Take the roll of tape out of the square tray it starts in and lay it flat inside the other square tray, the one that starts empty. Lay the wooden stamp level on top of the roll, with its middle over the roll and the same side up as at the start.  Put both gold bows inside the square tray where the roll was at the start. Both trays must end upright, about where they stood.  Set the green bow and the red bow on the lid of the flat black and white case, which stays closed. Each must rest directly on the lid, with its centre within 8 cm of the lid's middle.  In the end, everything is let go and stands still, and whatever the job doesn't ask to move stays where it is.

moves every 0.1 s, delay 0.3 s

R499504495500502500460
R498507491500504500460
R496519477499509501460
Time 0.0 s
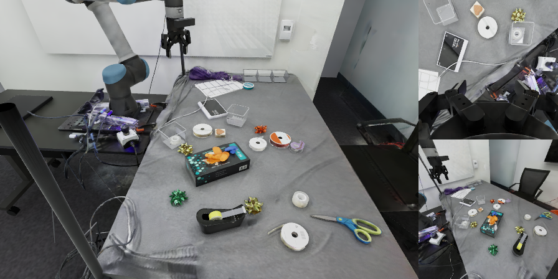C539 R462581509498600500429498430085

R493529465499514501490
R490545449499520502460
R488557436499524502468
R486567428498529502480
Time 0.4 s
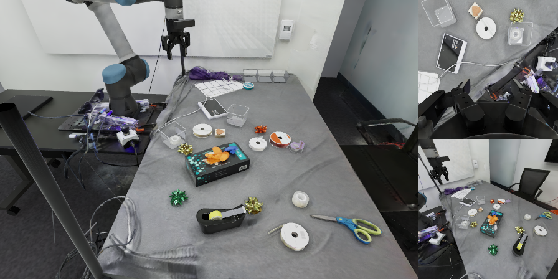C539 R462583506498600500426498433056

R485574424498532503480
R484580425498534503491
R484584427499535503500
R484588432499534503500
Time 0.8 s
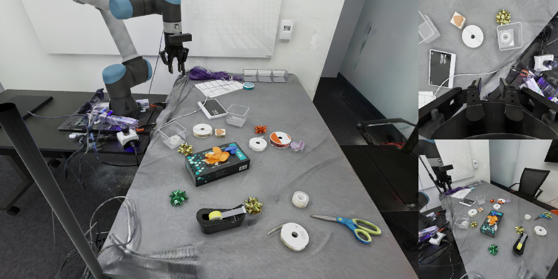C539 R460596490496600499414496450025

R485591436499533503500
R486587446500530503500
R488583455500527503500
R490567469500522503500
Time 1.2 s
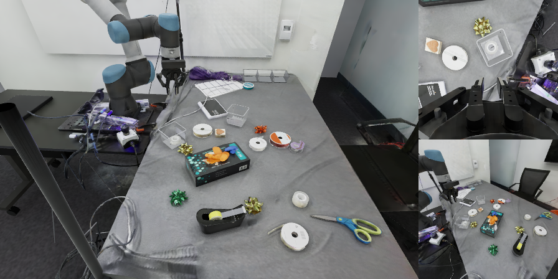C539 R457619470494600499402494480024

R492553479500517502500
R494536488500511502500
R496522494500507501500
R497513498501504501500
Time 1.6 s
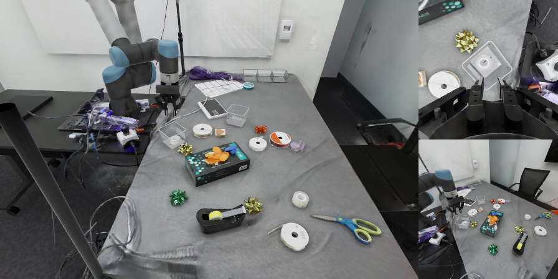C539 R455634462492600499400492498024

R497508500
R498505501
R498504502
R498503502
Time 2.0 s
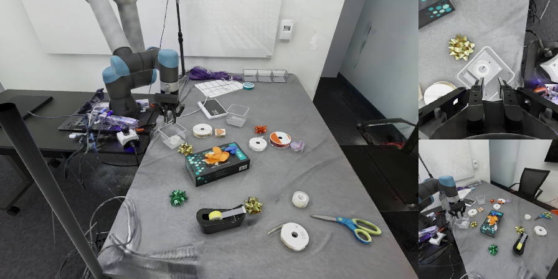C539 R454639460491600500400491503024

R499502502
hold
hold
hold
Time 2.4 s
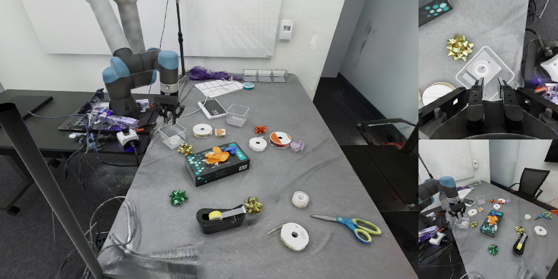C539 R454640460491600501401491504024

hold
R500505499
R500511498
R500528497
R499542497
R500549498
R499550498
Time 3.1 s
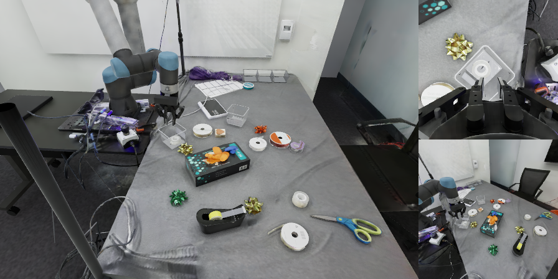C539 R454641460491600501401491504024

R500542499
R500533499
R500522500
R500513500
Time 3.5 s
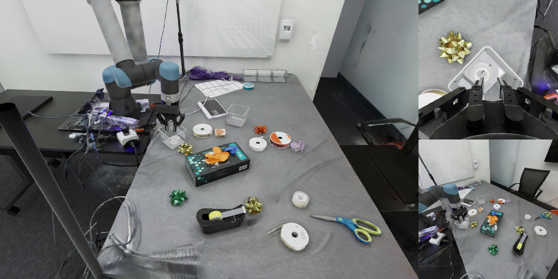C539 R454654460491600501401491504024

R500507500
R500503500
hold
hold
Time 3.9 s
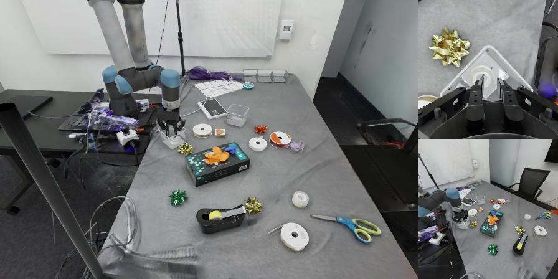C539 R454658460491600501401491504024

hold
hold
R499501500
R499503500
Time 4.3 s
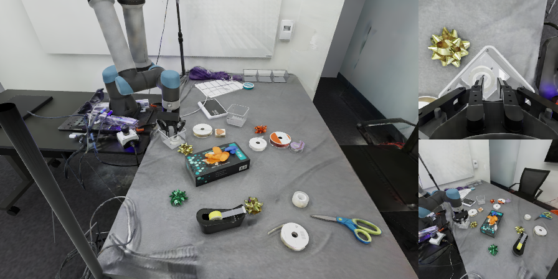C539 R454658460491600501400491504025

R499504500
R499505500
R500505500
R500505500
R500505499
R500506499
R500504500
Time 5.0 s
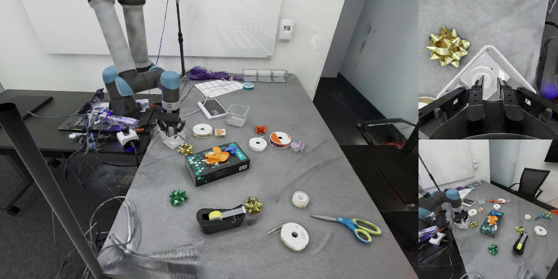C539 R454660460491600501400491504024

R499503500
hold
hold
hold
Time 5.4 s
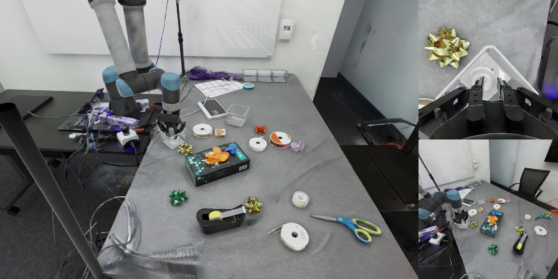C539 R454661460491600501400491504024

hold
R500502499
R500504499
R500504499
R500505500
R500503500500500500475
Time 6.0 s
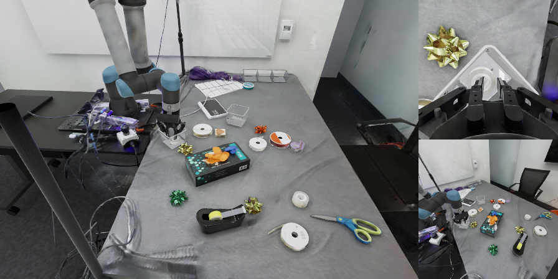C539 R453661460491600501400491504025

R500502500500500500475
R500501500500500500475
hold
R500492501500500500481
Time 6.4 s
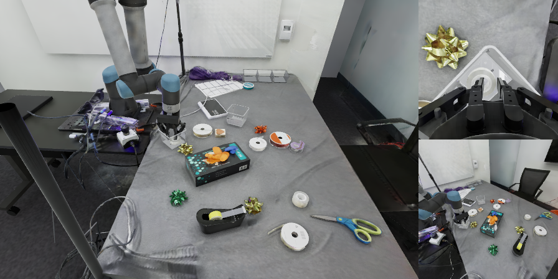C539 R453662459491600501400491504024

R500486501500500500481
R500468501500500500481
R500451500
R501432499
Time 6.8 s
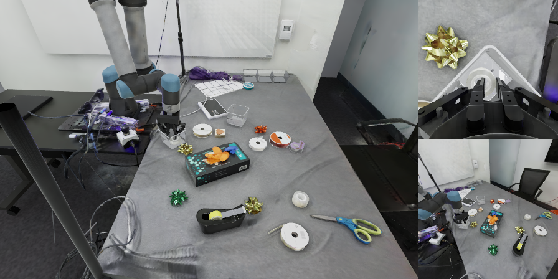C539 R453662460491600501401491504019

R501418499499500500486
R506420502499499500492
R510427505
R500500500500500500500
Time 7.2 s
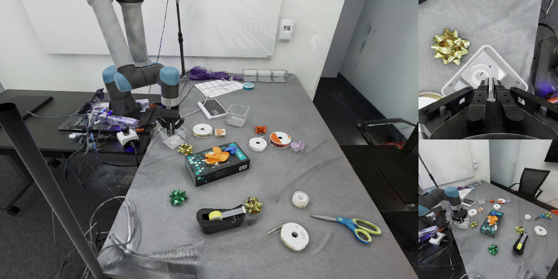C539 R453650460490600501401490504002

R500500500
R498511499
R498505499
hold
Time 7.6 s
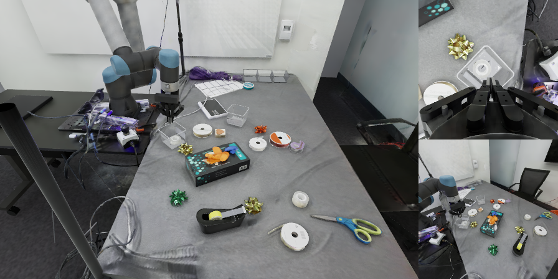C539 R454639460490600501401490503001

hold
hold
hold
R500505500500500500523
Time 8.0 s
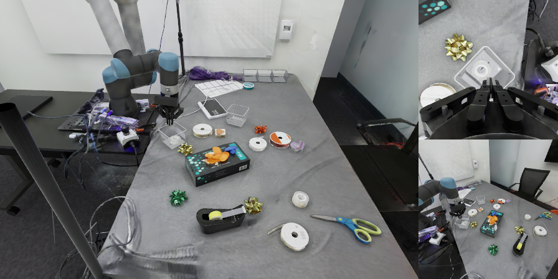C539 R454641460490600501401490504001

R499511499500500500523
R499527499499500500523
R499541499499500499523
R499547499499500499512
R499548500
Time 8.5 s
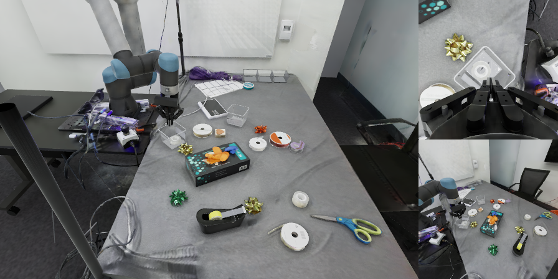C539 R454642460490600501401490504013

R500540500
R500532501
R500521500
R500513500
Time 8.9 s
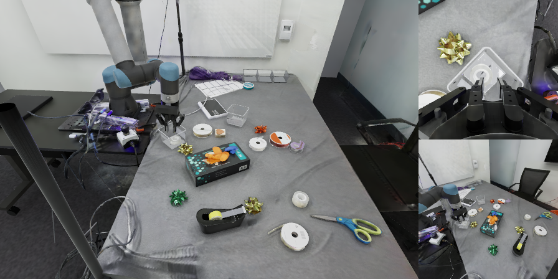C539 R453654459491600500400491504025

R500507500
R500503500
hold
hold
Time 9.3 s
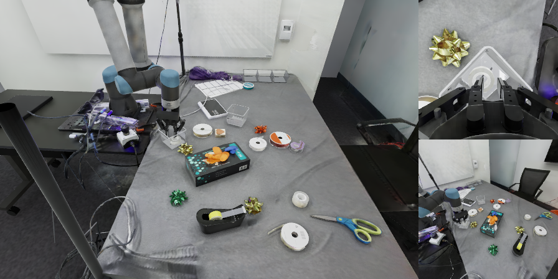C539 R453658459491600500400491504025

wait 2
R500502501
R500503502
R500504502
R500505502
R501505501
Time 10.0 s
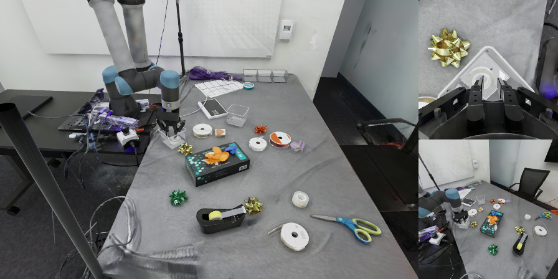C539 R453659459491600500400491504025

R501505501
R501505501
R501505501
R501504501
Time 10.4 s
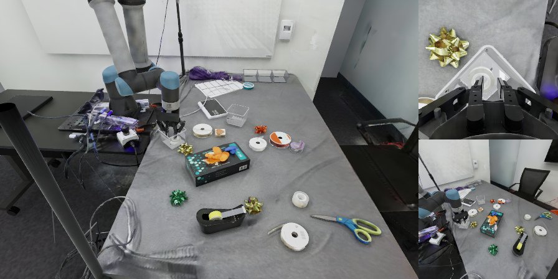C539 R453660460491600500400491504025

R501503501
R501502501
hold
hold
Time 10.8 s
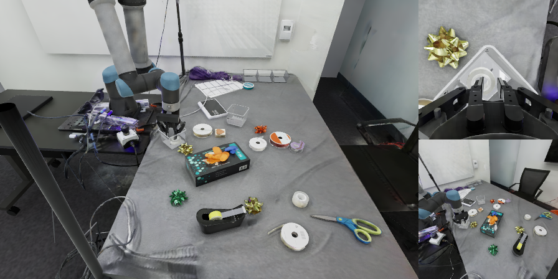C539 R453661460491600500400491504025

R500502501
R500503500
R500504500
R500504500
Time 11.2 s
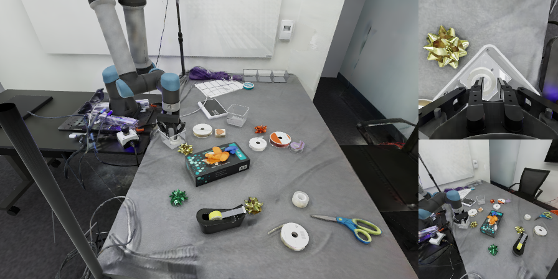C539 R454661460491600500400491504025

R500503500500500501475
R500502500500500501475
R500501500500500500475
hold
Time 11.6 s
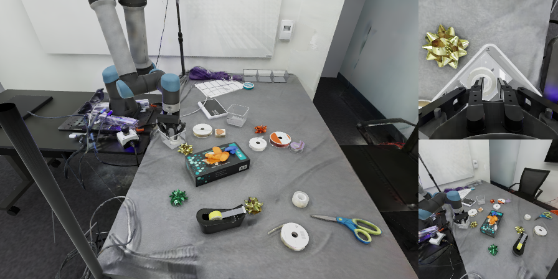C539 R454663460491600500400491504025

R500500500500500500481
R500500500500500500481
R500499500500500500481
R499498500
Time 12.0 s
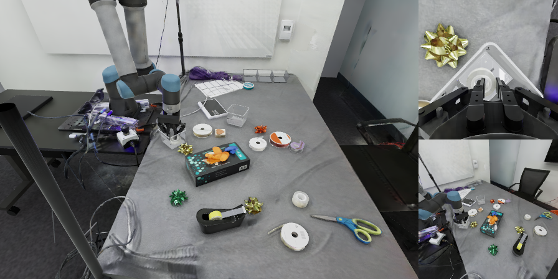C539 R454663460491600500400491504019

R499498500
R499497500
R499496500
R499494500
R499492500
R500490500
R500488499
R500486499
